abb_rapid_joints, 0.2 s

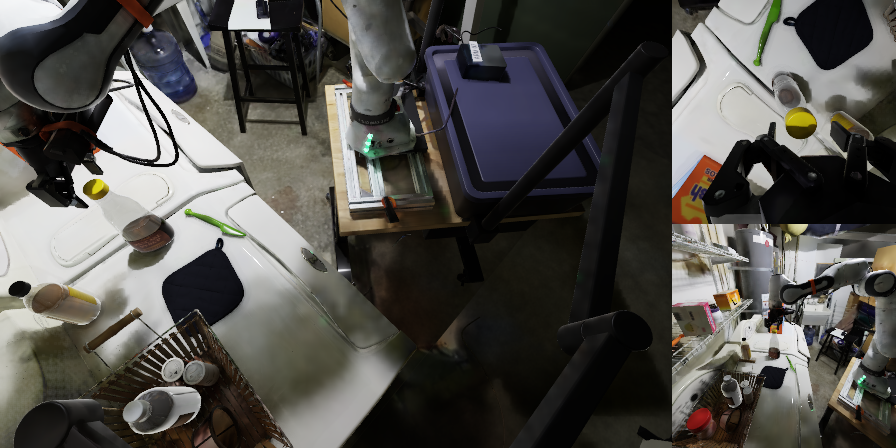R joints 9 21 22 -91 -9 115 40, 598 323 241, 5 4 -100, 10 99 4, 70. Camera 166 703 763, -4 -45 -89, -100 9 0
MoveAbsJ [9.4,21.5,22.2,-91.5,-8.6,115.1,39.7], vmax, fine, tool0;
g_MoveTo 70.4;

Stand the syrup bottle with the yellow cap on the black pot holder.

MoveAbsJ [9.3,21.3,22.1,-94.3,-8.9,117.7,40.1], vmax, fine, tool0;
g_MoveTo 70.1;
